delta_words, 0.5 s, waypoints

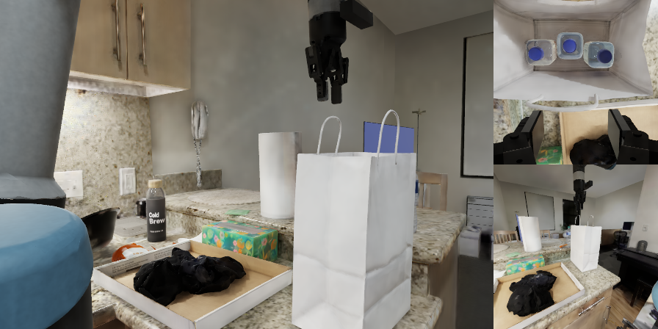R 175 -100 669, 3 100 -5, -70 -1 -72, 48. Camera 361, 0 7 100, 100 1 0

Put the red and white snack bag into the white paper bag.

R left 157 down 78 away 96 tipnear 2 ccw 7 tipleft 8 open 37
